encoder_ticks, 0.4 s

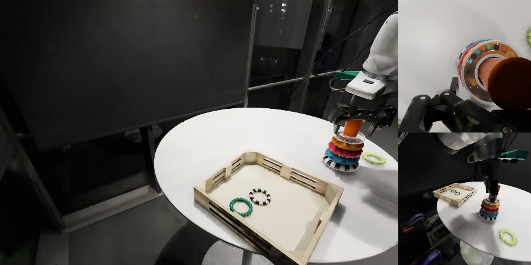R joints -18 7 5 -140 -24 155 -124, 515 -129 132, 15 -19 -97, -73 -68 2, 88. Camera 283 556 444, 77 -42 -47, -50 -87 -4
1847,2133,2100,461,1772,3816,640,88

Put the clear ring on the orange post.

1848,2127,2098,446,1768,3834,654,88
